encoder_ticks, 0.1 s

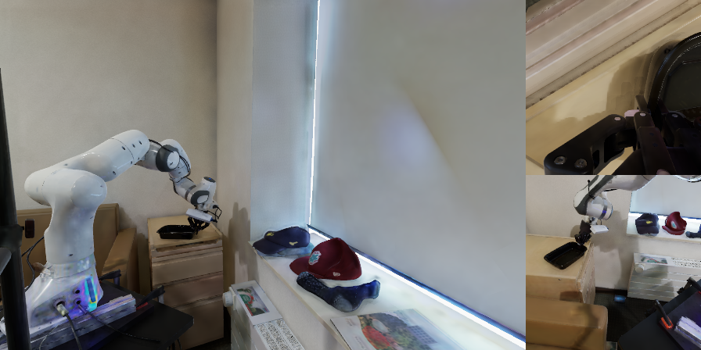R joints 3 62 11 -75 18 142 -32, 735 205 15, 6 36 -93, -40 86 30, 11. Camera -366 -812 543, 88 46 -13, 47 -88 1
2085,2751,2172,1192,2252,3662,1689,11

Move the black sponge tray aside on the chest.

2091,2758,2166,1195,2251,3676,1692,0
